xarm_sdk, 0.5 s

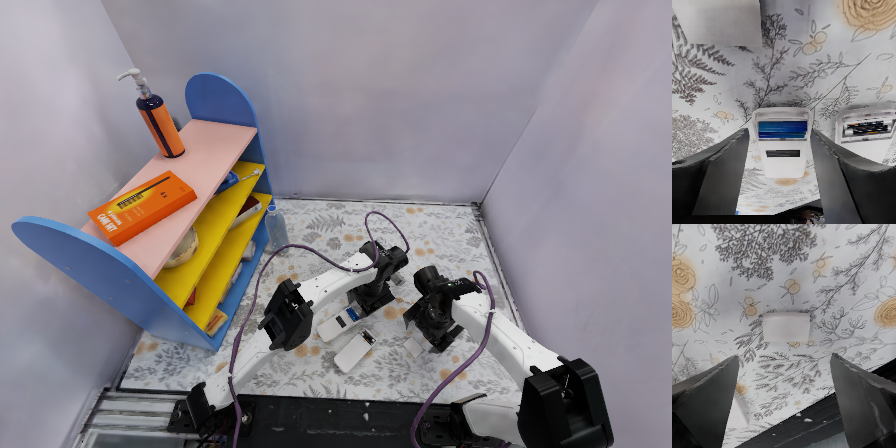R 199 -227 65, 10 -12 -99, -76 -65 1, 74. L 285 -58 39, 1 0 -100, -82 -57 0, 51. Camera -75 8 859, 64 1 -77, 4 -100 1
right.set_servo_cartesian([199.1, -227.0, 64.6, 179.7, -8.8, -49.5])
right.set_gripper_position(748)
left.set_servo_cartesian([285.2, -57.9, 38.6, -179.8, -0.5, -55.3])
left.set_gripper_position(517)

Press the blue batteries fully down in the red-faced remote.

right.set_servo_cartesian([199.2, -227.3, 64.6, 179.7, -8.8, -49.5])
right.set_gripper_position(754)
left.set_servo_cartesian([284.0, -57.6, 42.8, -179.7, -1.0, -55.3])
left.set_gripper_position(503)
